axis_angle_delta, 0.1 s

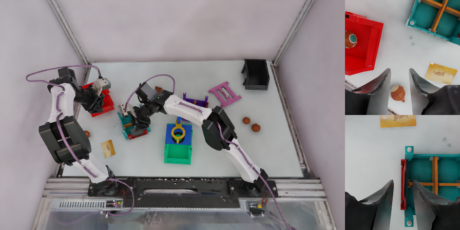R 260 215 107, -29 74 -60, 93 36 0, 27. L 332 376 158, 34 -40 -85, -76 -65 0, 25. Camera -174 13 968, 50 3 -87, 1 -100 -3

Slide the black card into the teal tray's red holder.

right position: 0.1 0.2 -1.1; rotation: -0.69 0.14 -0.71 1.5; gripper: 2.6
left position: 0.0 0.0 0.0; gripper: 2.5
